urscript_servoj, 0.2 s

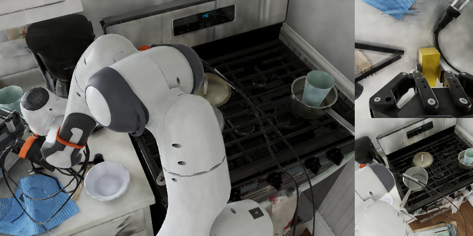R joints 13 27 20 -123 -41 159 104, 510 353 19, 25 8 -97, 57 80 21, 32. Camera -243 115 969, 64 -14 -76, -22 -98 -1
servoj([0.2201, 0.4764, 0.3547, -2.1522, -0.7155, 2.7770, 1.8116])
rq_move(162)

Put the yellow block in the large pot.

servoj([0.1833, 0.4058, 0.4009, -2.1965, -0.6647, 2.7537, 1.7728])
rq_move(255)
